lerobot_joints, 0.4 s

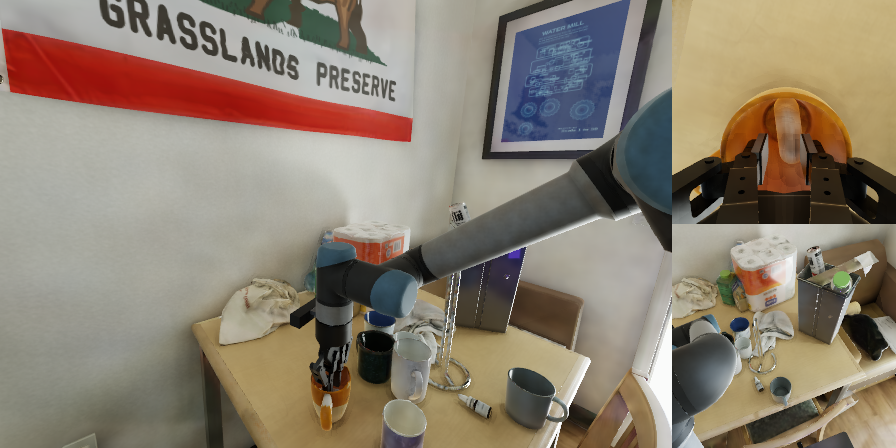R joints -169 -58 95 -126 -90 -9, 599 255 87, -1 0 -100, 35 -94 0, 26. Camera 196 585 540, 76 -61 -20, -62 -78 4
{"j1.pos": -168.8, "j2.pos": -58.2, "j3.pos": 94.7, "j4.pos": -126.0, "j5.pos": -90.0, "j6.pos": -9.0, "grip.pos": 30}

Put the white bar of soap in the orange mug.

{"j1.pos": -168.8, "j2.pos": -60.4, "j3.pos": 93.6, "j4.pos": -123.1, "j5.pos": -90.0, "j6.pos": -9.1, "grip.pos": 34}
